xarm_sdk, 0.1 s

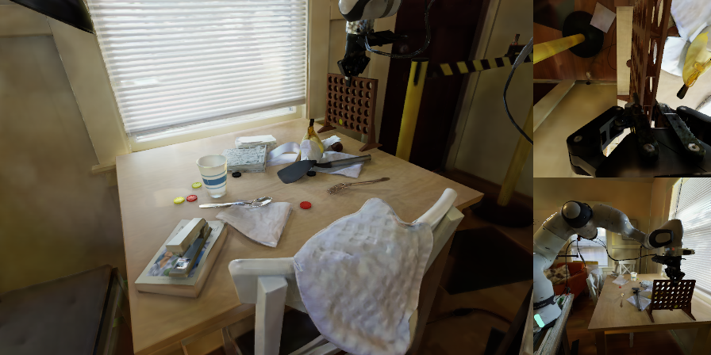R 725 -258 236, 13 -8 -99, 32 95 -4, 15. Camera 167 734 441, 64 -61 -47, -71 -70 -6
arm.set_servo_cartesian([725.3, -257.7, 235.9, -177.8, 8.7, 161.7])
arm.set_gripper_position(144)

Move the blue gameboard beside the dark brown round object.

arm.set_servo_cartesian([727.3, -257.0, 224.4, -180.1, 9.9, 161.3])
arm.set_gripper_position(3)
